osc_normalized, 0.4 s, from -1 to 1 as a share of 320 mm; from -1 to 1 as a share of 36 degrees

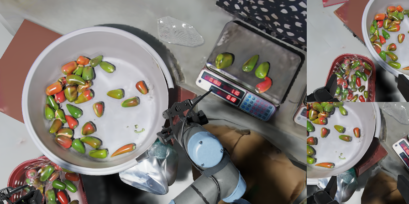R 412 -245 451, 42 1 -91, 10 -99 4, 88. L 380 266 479, 49 1 -87, -1 -100 -1, 88. Camera 245 -100 1609, 21 -8 -97, -37 -93 0

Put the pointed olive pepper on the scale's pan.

[0.326, 0.144, -0.216, -0.133, 0.192, 0.349, -1.00, 0.000, 0.000, 0.000, 0.000, 0.000, 0.000, -1.00]
